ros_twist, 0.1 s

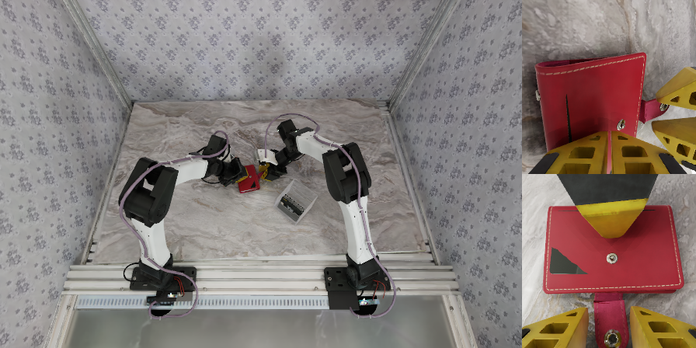R 372 -9 25, -17 68 -72, 97 22 -2, 27. L 358 60 30, 21 -60 -77, 22 -74 64, 0. Camera -167 -1 955, 50 0 -87, 0 -100 0

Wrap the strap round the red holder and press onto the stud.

right_twist: {linear: {x: -0.009, y: 0.006, z: -0.013}, angular: {x: -0.02, y: 0.01, z: 0.02}}
right_gripper: {position: 0.036}
left_twist: {linear: {x: 0.000, y: 0.000, z: 0.000}, angular: {x: 0.00, y: 0.00, z: 0.00}}
left_gripper: {position: 0.000}
